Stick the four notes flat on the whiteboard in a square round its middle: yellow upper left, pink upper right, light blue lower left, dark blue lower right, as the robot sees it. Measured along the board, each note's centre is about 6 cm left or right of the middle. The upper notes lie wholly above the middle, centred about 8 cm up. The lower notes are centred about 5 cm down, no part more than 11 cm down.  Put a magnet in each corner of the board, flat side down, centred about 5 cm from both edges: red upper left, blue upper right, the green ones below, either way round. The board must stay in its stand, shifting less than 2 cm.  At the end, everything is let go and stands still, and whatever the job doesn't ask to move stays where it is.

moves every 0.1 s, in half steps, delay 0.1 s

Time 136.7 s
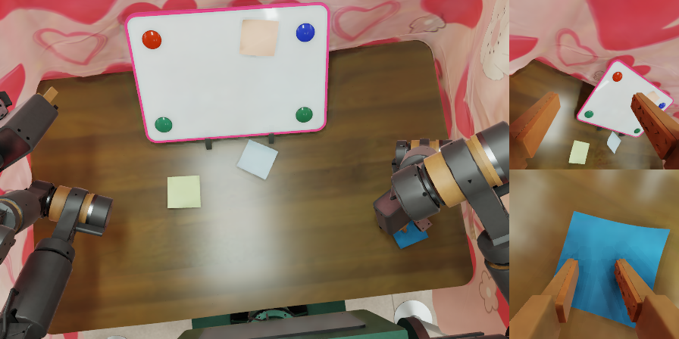C580 R589781266530586460420500440026e554646271 L412692312511565575582451531053e408721272

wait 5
R500498500
R500498498
R498498496
R497498494
R497500490500502500500
R498502486500504500500
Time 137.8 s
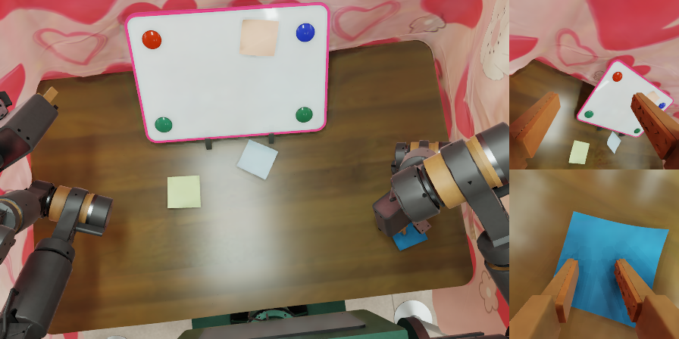C580 R589781264530586460420500440026e554646270 L412692312511565575582451531053e408721272

R498502484500504500500
R496500483500504500500
R495498487
R493496487500504498500
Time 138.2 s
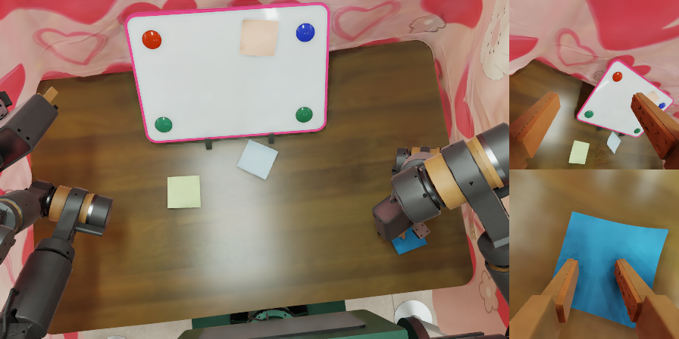C580 R588781261529587459418500442026e554645269 L412692312511565575582451531053e408721272

R492498485
R494498485500504500500
R494502481
R494502481500504500500
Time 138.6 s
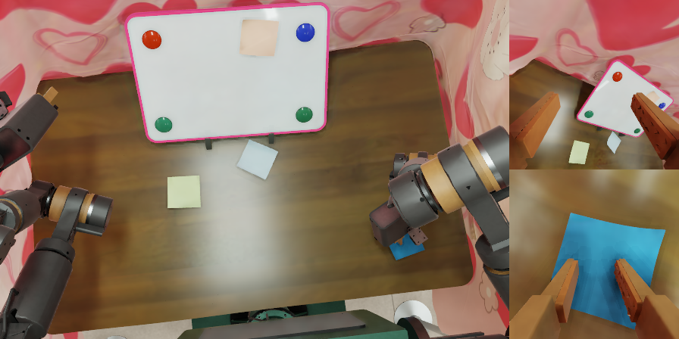C580 R586781258528586458417500445026e553645268 L412692312511565575582451531053e408721272

R492498483
R500500500
R500500500
R497500494
